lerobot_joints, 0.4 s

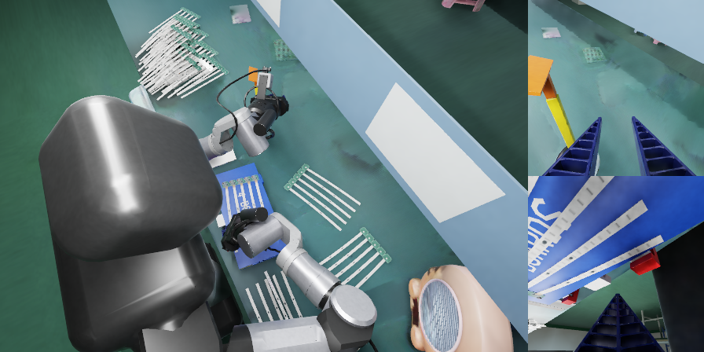R joints -75 -37 97 -116 -74 41 55, 116 52 80, -28 38 -88, -76 -65 -3, 0. L joints -21 15 -10 -120 -37 89 30, 477 349 262, 68 61 -40, 71 -68 17, 40. Camera 142 -192 969, 19 37 -91, 89 -46 0
{"right_j1.pos": -74.9, "right_j2.pos": -36.7, "right_j3.pos": 97.1, "right_j4.pos": -116.4, "right_j5.pos": -74.2, "right_j6.pos": 41.1, "right_j7.pos": 54.6, "right_grip.pos": 0, "left_j1.pos": -20.7, "left_j2.pos": 15.2, "left_j3.pos": -9.7, "left_j4.pos": -119.7, "left_j5.pos": -36.6, "left_j6.pos": 89.2, "left_j7.pos": 29.7, "left_grip.pos": 38}

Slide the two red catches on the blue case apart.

{"right_j1.pos": -74.9, "right_j2.pos": -36.7, "right_j3.pos": 97.1, "right_j4.pos": -116.4, "right_j5.pos": -74.2, "right_j6.pos": 41.1, "right_j7.pos": 54.6, "right_grip.pos": 0, "left_j1.pos": -13.6, "left_j2.pos": 22.0, "left_j3.pos": -2.7, "left_j4.pos": -130.9, "left_j5.pos": -11.5, "left_j6.pos": 87.9, "left_j7.pos": 34.0, "left_grip.pos": 39}
